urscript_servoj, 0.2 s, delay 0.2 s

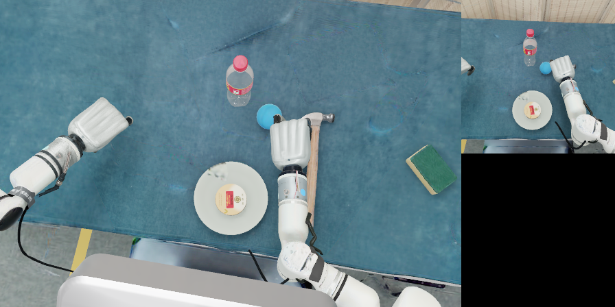R joints 31 -115 43 -97 -37 62 -119, 456 -131 115, 10 9 -99, 91 39 13, 84, tips -40 77 134, -53 150 138, -39 79 76, -54 83 61, -64 75 55. L joints -59 -55 13 -101 67 46 24, 412 267 148, 2 3 -100, 77 -64 0, 42, tips -3 85 133, 13 123 148, 18 84 88, 28 75 78, 50 74 68. Camera 225 -26 1107, 18 2 -98, 13 -99 0
servoj([0.5334, -2.0089, 0.7465, -1.7015, -0.6411, 1.0827, -2.0719]) # right
rq_move(51) # right
set_thumb([-0.040, 0.077, 0.134]) # right
set_index([-0.053, 0.150, 0.138]) # right
set_middle([-0.039, 0.079, 0.076]) # right
set_ring([-0.054, 0.083, 0.061]) # right
set_little([-0.064, 0.075, 0.055]) # right
servoj([-1.0248, -0.9579, 0.2200, -1.7569, 1.1726, 0.8032, 0.4264]) # left
rq_move(153) # left
set_thumb([-0.003, 0.085, 0.133]) # left
set_index([0.013, 0.123, 0.148]) # left
set_middle([0.018, 0.084, 0.088]) # left
set_ring([0.028, 0.075, 0.078]) # left
set_little([0.050, 0.074, 0.068]) # left

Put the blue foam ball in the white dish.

servoj([1.0739, -2.1499, 1.1246, -1.1722, -0.2822, 1.2109, -1.9491]) # right
rq_move(36) # right
set_thumb([-0.040, 0.078, 0.134]) # right
rq_move(143) # left
set_thumb([-0.003, 0.086, 0.132]) # left
set_index([0.013, 0.122, 0.148]) # left
